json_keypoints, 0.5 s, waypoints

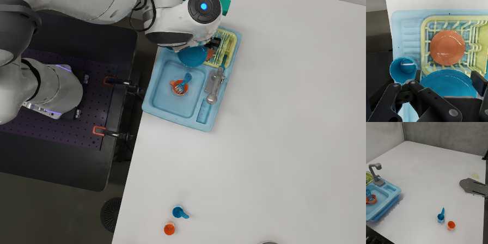R 414 247 190, -3 14 -99, 99 -13 -5, 81. Camera 434 -72 1053, -1 6 -100, 98 20 0
{"arm": {"points": [417.8, 230.2, 308.3, 364.0, 254.0, 192.1, 464.2, 240.8, 187.0]}}

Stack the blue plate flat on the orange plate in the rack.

{"arm": {"points": [458.3, 294.8, 247.3, 406.6, 319.6, 133.2, 493.2, 309.3, 125.3]}}
